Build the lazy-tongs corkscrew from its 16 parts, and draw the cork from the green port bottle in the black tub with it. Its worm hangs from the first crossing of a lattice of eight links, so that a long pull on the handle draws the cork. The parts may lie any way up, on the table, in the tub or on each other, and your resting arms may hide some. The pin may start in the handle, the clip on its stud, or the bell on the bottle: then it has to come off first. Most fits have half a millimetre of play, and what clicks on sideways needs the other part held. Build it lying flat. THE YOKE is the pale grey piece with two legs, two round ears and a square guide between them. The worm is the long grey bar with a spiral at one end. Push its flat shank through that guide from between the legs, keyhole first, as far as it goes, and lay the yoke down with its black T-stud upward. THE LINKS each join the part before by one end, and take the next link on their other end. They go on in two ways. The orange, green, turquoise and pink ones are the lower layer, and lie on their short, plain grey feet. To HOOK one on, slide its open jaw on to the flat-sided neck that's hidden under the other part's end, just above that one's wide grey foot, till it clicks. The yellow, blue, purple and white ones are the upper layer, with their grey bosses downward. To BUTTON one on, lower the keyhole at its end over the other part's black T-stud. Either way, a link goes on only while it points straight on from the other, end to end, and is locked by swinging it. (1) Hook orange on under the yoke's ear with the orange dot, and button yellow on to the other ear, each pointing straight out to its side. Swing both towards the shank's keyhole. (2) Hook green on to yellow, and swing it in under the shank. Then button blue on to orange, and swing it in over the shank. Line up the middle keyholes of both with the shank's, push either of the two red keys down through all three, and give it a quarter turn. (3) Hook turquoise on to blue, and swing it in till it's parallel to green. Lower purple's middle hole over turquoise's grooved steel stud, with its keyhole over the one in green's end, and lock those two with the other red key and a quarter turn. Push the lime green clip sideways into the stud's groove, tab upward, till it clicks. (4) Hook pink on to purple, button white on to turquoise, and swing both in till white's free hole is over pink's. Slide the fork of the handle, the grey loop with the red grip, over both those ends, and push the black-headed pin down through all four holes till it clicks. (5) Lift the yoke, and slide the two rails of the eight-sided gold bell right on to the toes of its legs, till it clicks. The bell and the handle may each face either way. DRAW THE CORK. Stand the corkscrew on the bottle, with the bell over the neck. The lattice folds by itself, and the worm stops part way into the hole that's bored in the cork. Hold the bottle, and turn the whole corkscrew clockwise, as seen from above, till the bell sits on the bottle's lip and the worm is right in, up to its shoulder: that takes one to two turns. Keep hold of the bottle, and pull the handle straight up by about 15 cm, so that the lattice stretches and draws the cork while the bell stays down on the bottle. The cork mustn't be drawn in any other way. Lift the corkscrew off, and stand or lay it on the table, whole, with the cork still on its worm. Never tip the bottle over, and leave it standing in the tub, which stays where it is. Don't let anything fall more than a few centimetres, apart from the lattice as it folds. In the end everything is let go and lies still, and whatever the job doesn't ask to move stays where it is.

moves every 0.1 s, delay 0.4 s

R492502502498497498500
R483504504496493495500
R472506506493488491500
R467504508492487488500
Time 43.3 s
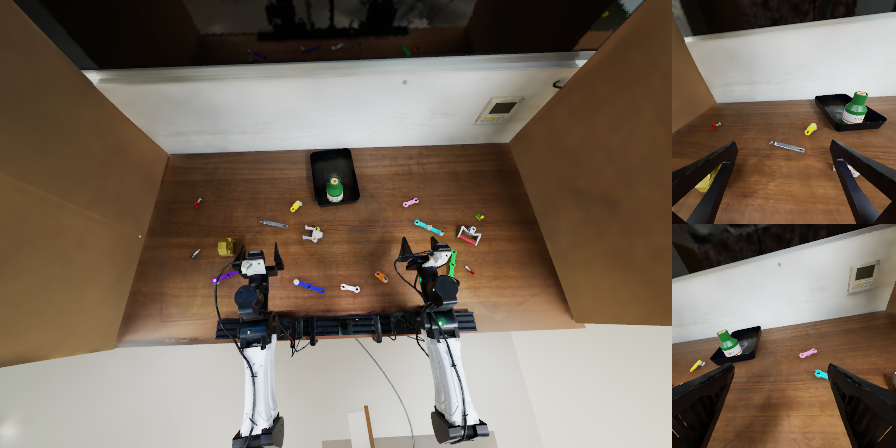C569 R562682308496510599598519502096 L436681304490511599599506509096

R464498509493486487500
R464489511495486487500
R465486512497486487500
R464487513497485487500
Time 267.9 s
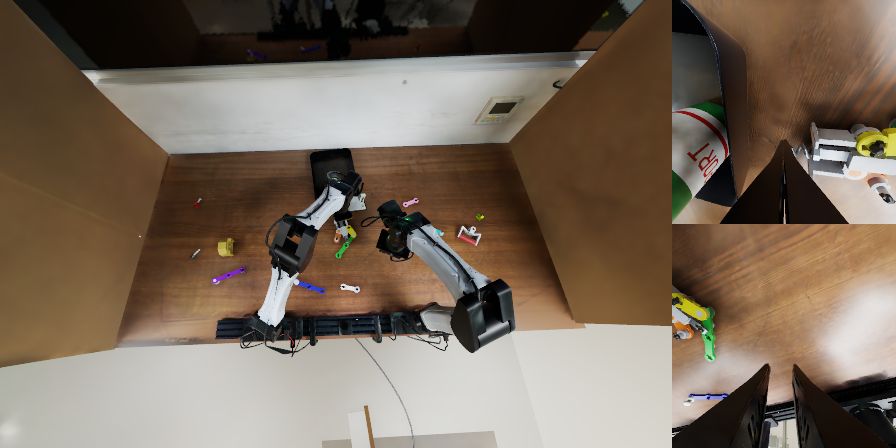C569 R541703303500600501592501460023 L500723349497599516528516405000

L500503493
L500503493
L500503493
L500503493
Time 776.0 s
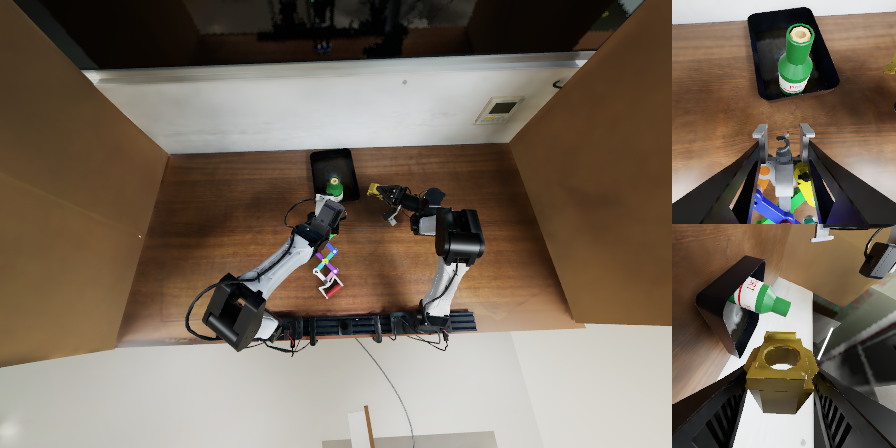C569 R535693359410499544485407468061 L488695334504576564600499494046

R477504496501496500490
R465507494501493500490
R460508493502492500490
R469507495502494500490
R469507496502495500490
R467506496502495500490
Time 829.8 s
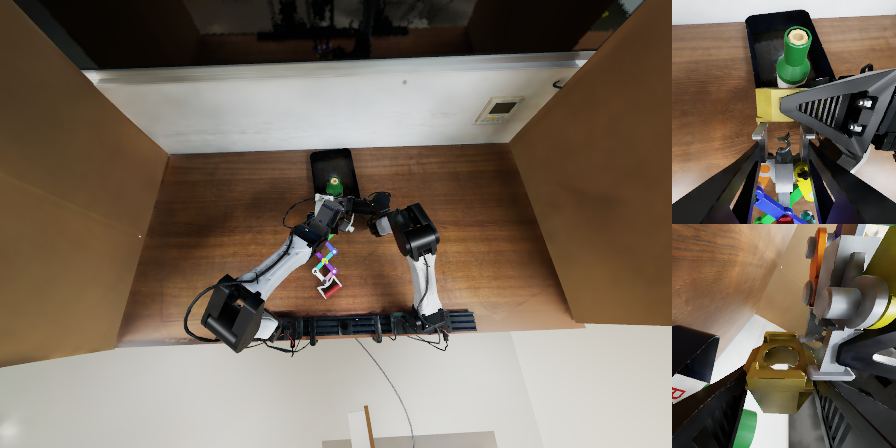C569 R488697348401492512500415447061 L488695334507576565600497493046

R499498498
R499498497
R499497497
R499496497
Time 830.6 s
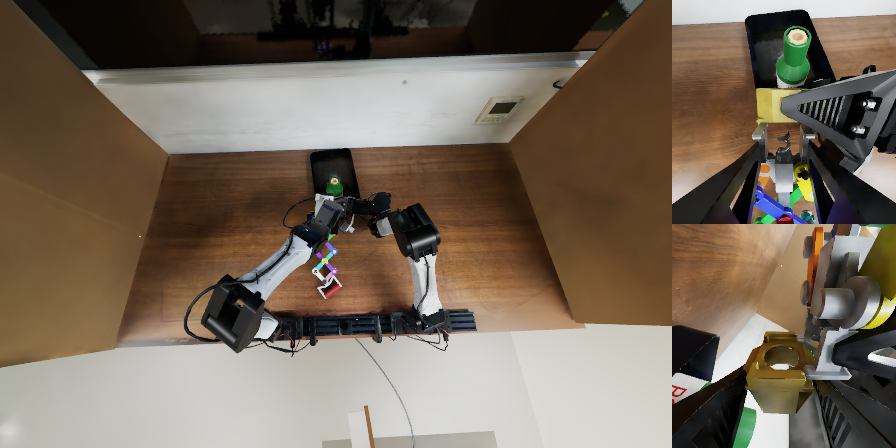C569 R489696348401492513500415448061 L488695334507576565600497493046

R498493495
R497493495
R497493495502498501490
R497493495502497501490
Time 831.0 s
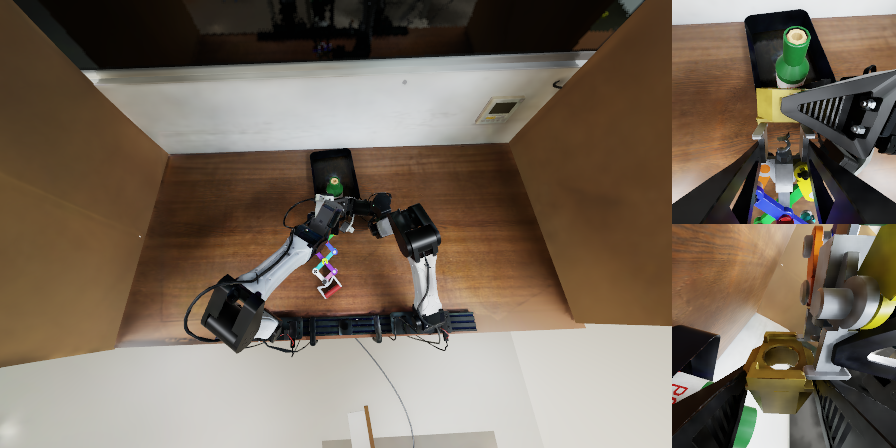C569 R489696347401493514499414448061 L488695334507576565600497493046

R497493495502497501490
R497493495502497501490
R497494495501497501490
R497494495
R497494495
R498495496
R498495496
R497495496
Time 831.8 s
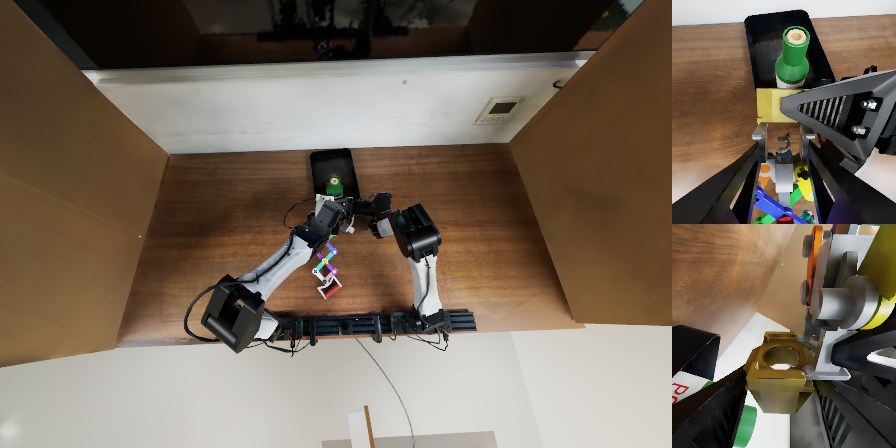C569 R489696347401493515499414449061 L488695334507576565600498493046

R497495496
R498496496
R498496496
R498496496
R498496496
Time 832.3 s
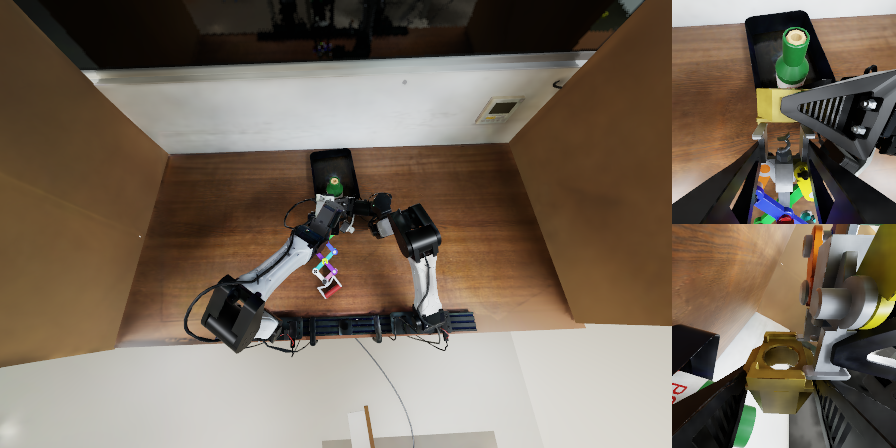C569 R489696347401492515499414448061 L488694334506576565600498493046

R498496496 L499502500
R498496496
R498496496 L499502500
R498497496
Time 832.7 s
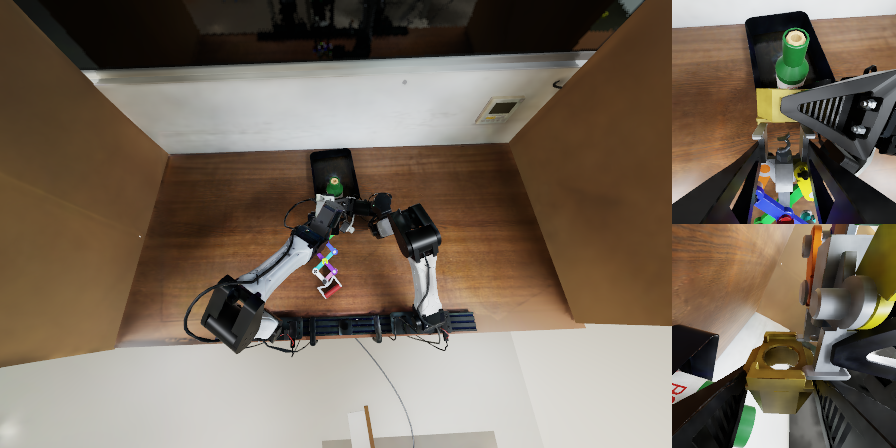C569 R489696347401492515499414449061 L488694334506575565600498493046

R498496496
R498497497
R498497497 L499502500
R498497497 L499502500
R498497498 L499502500
R498497498 L499502500
R498497498
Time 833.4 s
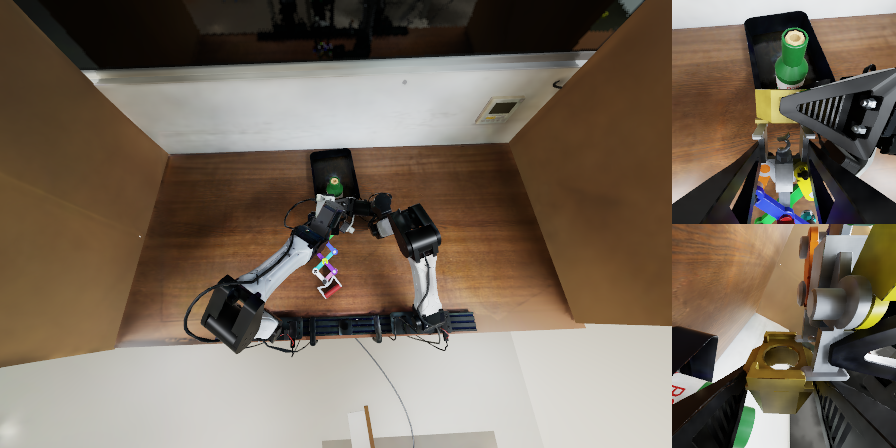C569 R489696347401492514500414449061 L488694334506575565600499492046

R498497498 L499502500
R498497498 L499502500
R498497498 L499502500
R498497498 L499502500
R498497498 L499502500
R498496498 L499502500498499499490
R498495497 L498501501497499499490
R498495497 L498501501497498499490
R499494497 L499501502497498499490
R500493499 L499500504497498499490
R500492499 L499500504496497499490
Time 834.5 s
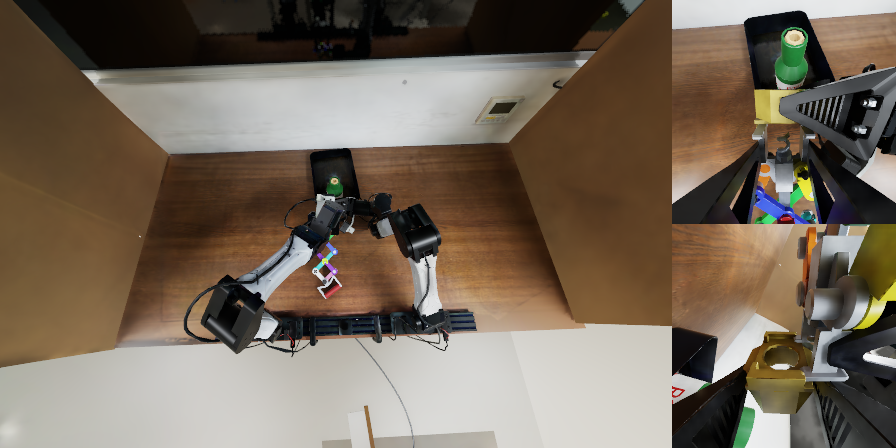C569 R489695347401492513500414450061 L488694334506576565600499491046

R500493498 L499501504496497499490
R500493498 L499502505496497499490
R500493498503501499490 L499504505497497499490
R500493498503501499490 L498504505498497498490
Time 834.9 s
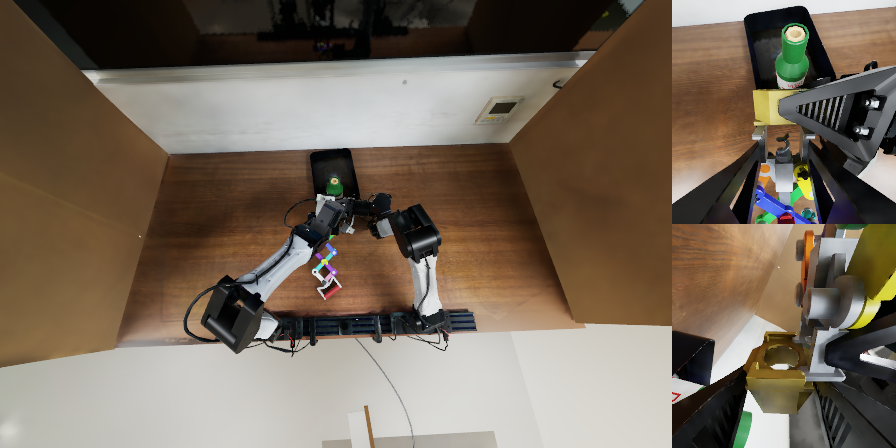C569 R489695346401492512501413450061 L488694333505577563600500491046

R500492498504501499490 L498504505498497498490
R499491497505500500490 L498504505498497499490
R499491498505500500490 L498504505499497499490
R499492498505500500490 L497504505499497499490
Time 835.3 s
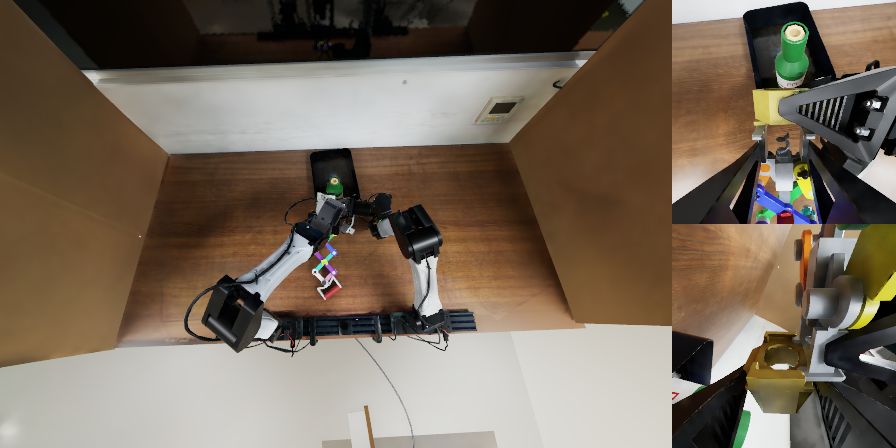C569 R489694346401492513500413451061 L488693333505579562600500491046

R499492498505500500490 L497504505499497499490
R499493498505500500490 L497504505499497499490
R499493499505500500490 L497505505499497499490
R498493499505500500490 L497504505499497499490
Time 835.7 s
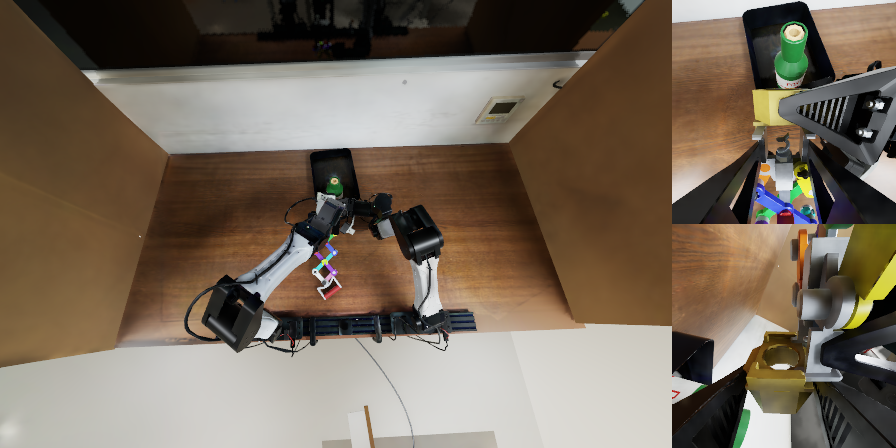C569 R489694345401493513500412452061 L488693333506579561600500491046

R499494499505500500490 L497505505499497499490
R499494499504500500490 L497505505499497499490
R499495499504500500490 L497505505499497499490
R499495499504500500490 L497505505498497499490
R499495500504500500490 L497505505498497499490
R499496500504500500490 L497504505499497499490
R499496500504500500490 L497505505499497499490
R499496500503500500490 L497505505499497499490
R499497500 L497505505498497499490
R499497500 L497505505498497499490
R499497500 L497505505499497499490
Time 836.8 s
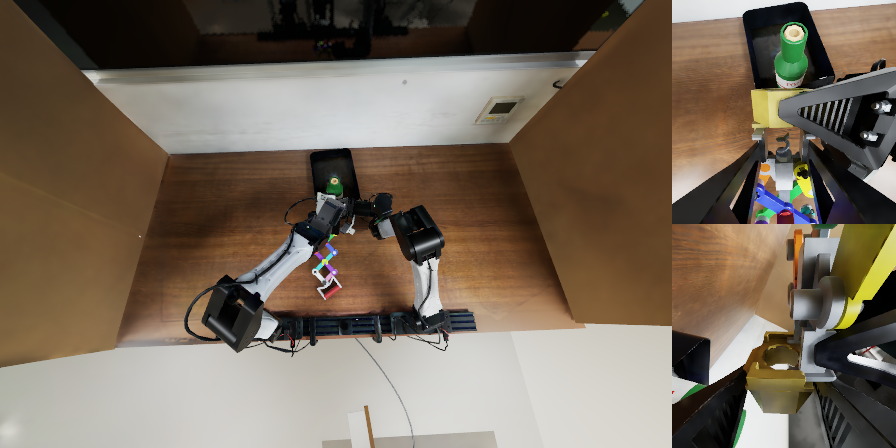C569 R489693345401492513500413451061 L489693333506579562600500491046

R499497500 L497505505499497499490
R499497500 L497505505498497499490
R499497500 L497505505498497499490
R499497500 L497505505499497499490
R499497500 L497505505499497499490
R499497500 L497505505498497499490
R499496500 L497505505498497499490
R499495499 L498506506499497499490
R499494499 L498506506499497499490
R499494498 L498507506498497499490
R499493498 L497507506498497499490
R499492497 L497507507499497499490
R499491497 L497508507499497499490
R499490496 L497508507498497499490
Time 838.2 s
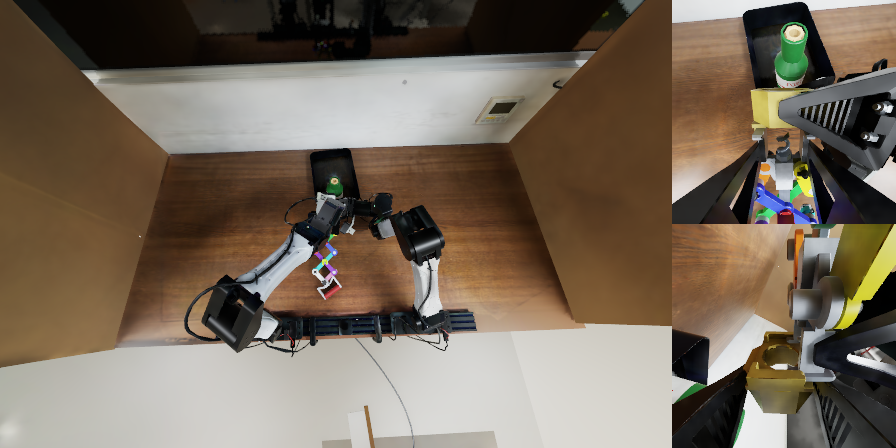C569 R489693345401492513500414450061 L488693333506579562600500491046

R499489496 L497509507498497499490
R499492497 L497508507499497499490
R500495498 L498506506
R500494498 L498507506
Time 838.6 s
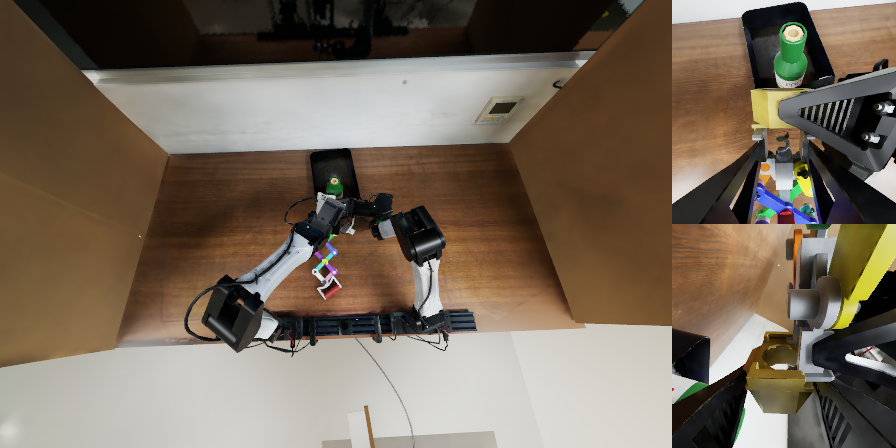C569 R489692344401493514500414450061 L489693333506579562600500491046

R500493498 L498508506499497499490
R499493497 L497508506499497499490
R499493497 L497508506499497499490
R499493497 L497508506498497499490
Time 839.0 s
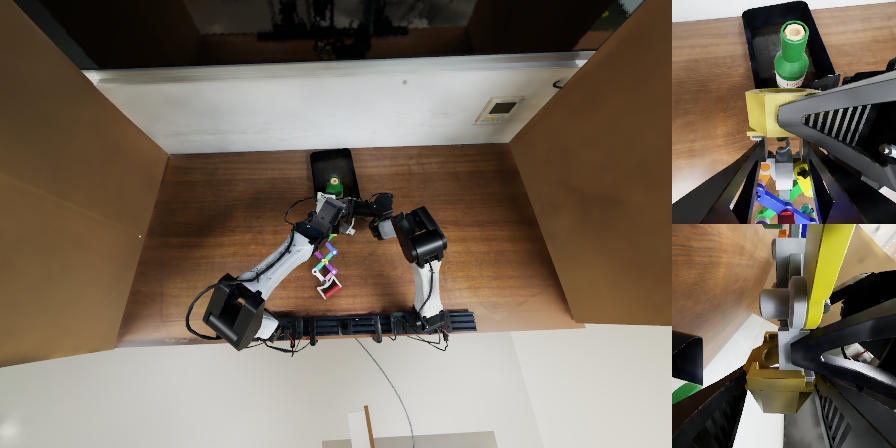C569 R489691344401492513500414449061 L489694333506579561600500491046

R498493497 L497508506498496499490
R498494497 L497508506498496499490
R498494497 L496508506498496499490
R498494497 L497508506499496499490
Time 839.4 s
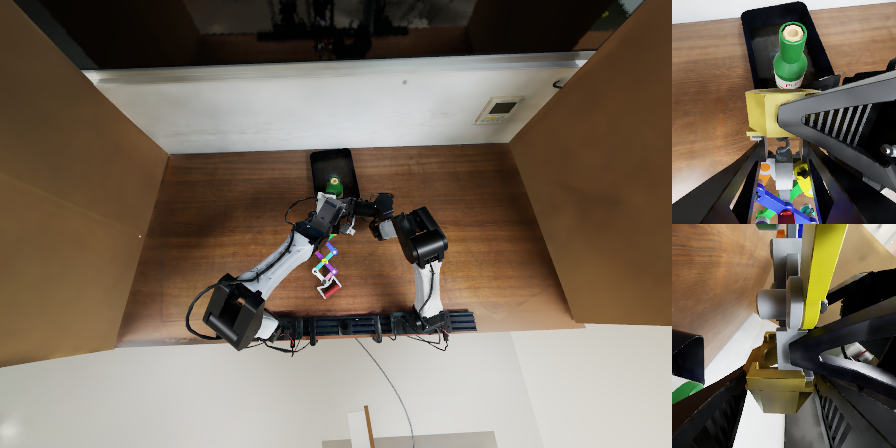C569 R489690344401493514499414450061 L489694334506579562600500490046

R498494497 L496508506499496499490
R498494497 L496509505498496499490
R498494497 L496509505498496499490
R498494497 L496508506498496499490
R498494497 L497508506498496499490
R498494497 L497508506498496499490
R498494497 L497508506499496499490
R498493497 L496508505497496499490
R498493497 L496508505496496499490
R498492496 L497508505496496499490
R498492496 L497509505495496499490
R498492496 L496510506495496499490
R498492496 L496511507496496499490
R497492495 L496511507497496499490
R497490495503499500490 L495512507497496499490
R497490495503499500490 L495512507497496499490
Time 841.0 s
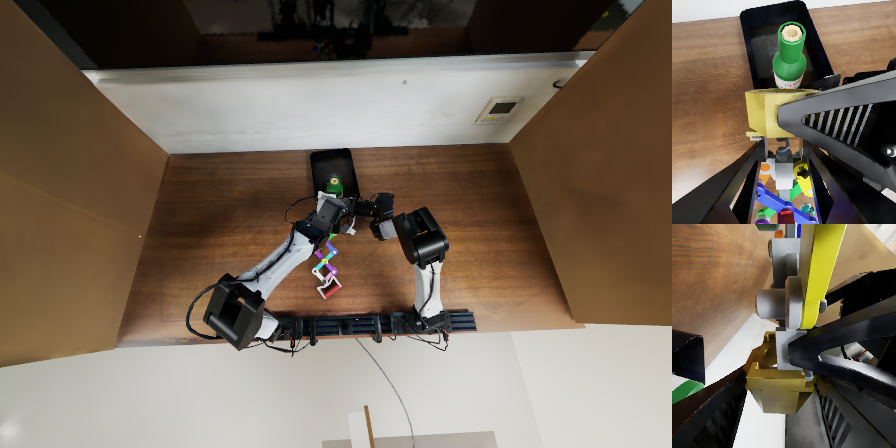C569 R490690344401493514499413451061 L489693333506579560600500490046

R496489494504499500490 L495512507497496500490
R496489494504498500490 L495512507497495500490
R496489495504498501490 L494511507497495500490
R495489494505498501490 L494511507497495500490
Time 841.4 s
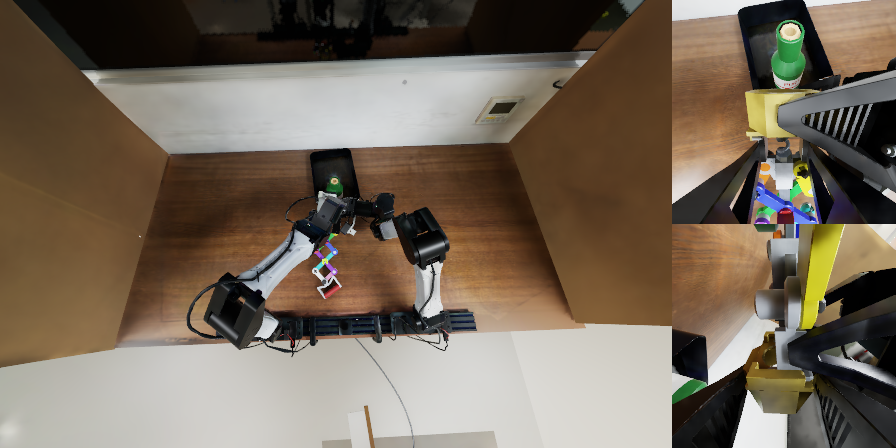C569 R490690344401493515498412452061 L489693333507580560599499490046

R495489494504498501490 L493512507497495500490
R495489494505498501490 L494511507497495500490
R495489494504498501490 L493511507497495500490
R495489494504498501490 L493511507497495500490
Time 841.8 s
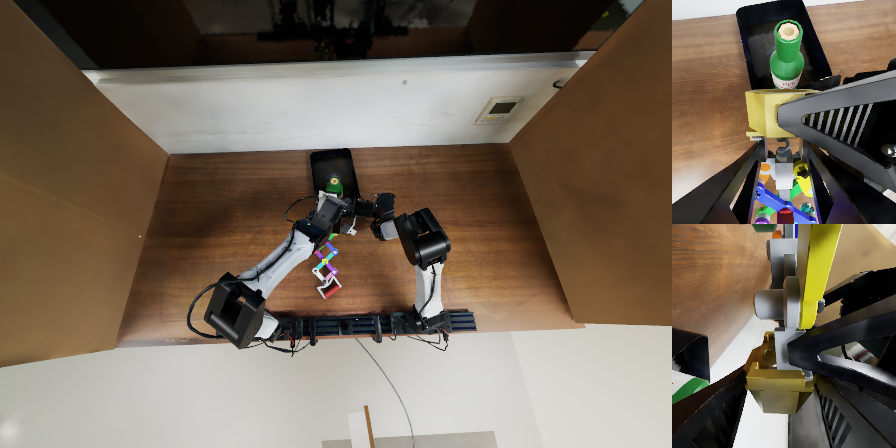C569 R490690344401494516498412453061 L490693334507580560599499489046

R494489494505498501490 L493511507497495500490
R494489494505497501490 L493511507497495500490
R494489494505497501490 L493511507497495500490
R494489494505498501490 L493511507497495500490
R494489494505497501490 L493511507497495500490
R495489494505497501490 L493511507497495500490
R494489494505497501490 L495511506499495500490
R494489494505497501490 L496511506500495500490
R494489494505497501490 L495512506501495500490
R494489494505497501490 L495512506502495499490
R494490493504497501490 L494512505502495499490
R493490492503496501490 L493512503502494499490
R492490491502496501490 L493512502502494499490
R492490491501496501490 L493511502502494499490
R492490491500496501490 L493511502502494499490
R492490491499496501490 L493511502502494499490
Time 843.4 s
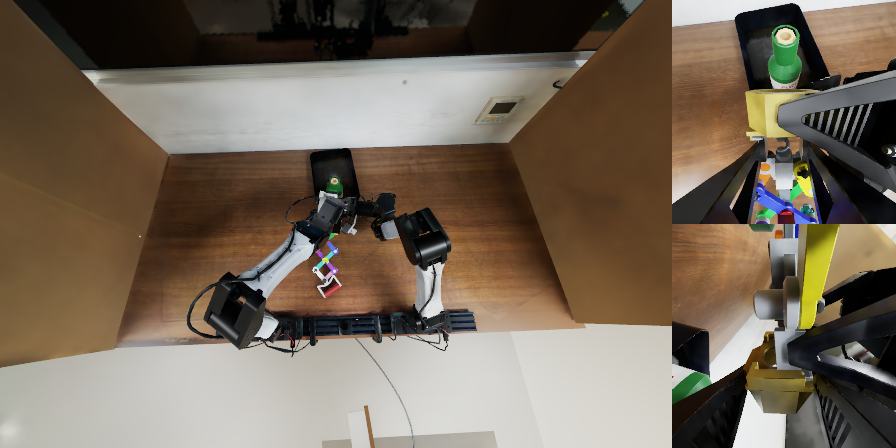C569 R491690345402494517497413450061 L490694334509578562599499487046

R492490491499496501490 L493511502502494499490
R492490491499496501490 L493510501502494499490
R492491491499496501490 L493511501502494499490
R492492492499496501490 L493511501502494499490
